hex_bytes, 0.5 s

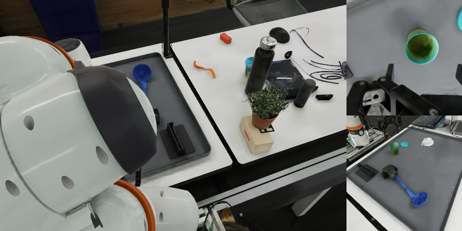R -236 717 528, 3 100 3, -100 3 4, 87. Camera 869, 0 77 64, 100 0 0

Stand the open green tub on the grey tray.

8068027FE7FA80F810015
